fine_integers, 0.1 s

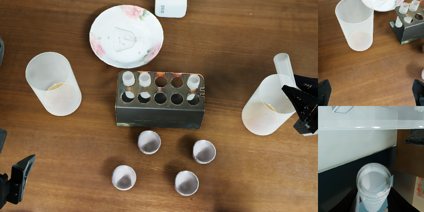R 321 -293 219, 66 74 -12, -75 67 3, 28. L 164 247 234, 72 -26 -64, -33 -94 0, 87. Camera 4 3 856, 38 -4 -92, 1 -100 4
32135,-29277,21851,-6888,15897,6506,2845,16391,24672,23449,26851,-4551,12510,8659

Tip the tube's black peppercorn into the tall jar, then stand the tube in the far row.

32055,-29233,21974,-8245,16396,4897,2416,16399,24674,23463,26848,-4569,12518,8766
